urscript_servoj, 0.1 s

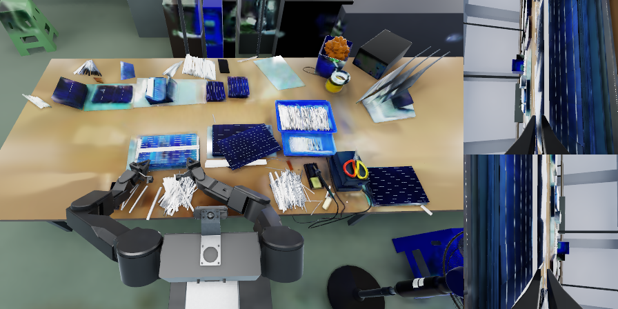R joints -40 -4 71 -54 43 -6 27, 553 158 58, 87 46 -20, 21 3 98, 5. L joints 48 -52 -96 57 1 35 24, 543 372 57, 85 -50 -18, -21 -1 -98, 5. Camera -132 -44 1197, 53 -2 -85, -2 -100 1
servoj([-0.6986, -0.0624, 1.2373, -0.9502, 0.7524, -0.0965, 0.4745]) # right
rq_move(241) # right
servoj([0.8416, -0.8992, -1.6780, 0.9945, 0.0194, 0.6055, 0.4212]) # left
rq_move(242) # left

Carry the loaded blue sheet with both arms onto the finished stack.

servoj([-0.7171, -0.0474, 1.2057, -1.0025, 0.6854, 0.0038, 0.4937]) # right
rq_move(203) # right
servoj([0.8898, -0.9335, -1.6910, 1.0593, 0.0304, 0.4946, 0.4110]) # left
rq_move(170) # left
